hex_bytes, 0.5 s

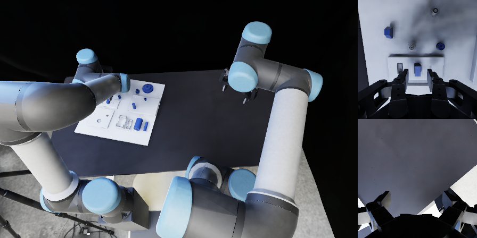R 216 694 503, 0 100 0, 77 0 -64, 85. L -380 942 670, 0 100 0, 98 0 -19, 32. Camera 1007, 0 87 50, 100 0 0

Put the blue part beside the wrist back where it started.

8008008008008008000007FE7FB8FD8008087BAB16
